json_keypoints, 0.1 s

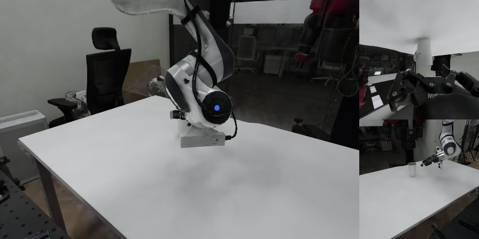R 666 -78 133, 66 61 -43, -68 74 0, 88. Camera 51 -462 432, 75 52 -40, 57 -82 1
{"arm": {"points": [586.2, -151.8, 184.0, 702.7, -118.0, 132.8, 629.2, -38.3, 133.1]}}

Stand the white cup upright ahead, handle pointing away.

{"arm": {"points": [588.3, -152.1, 183.6, 705.1, -118.3, 133.0, 631.7, -38.7, 132.8]}}
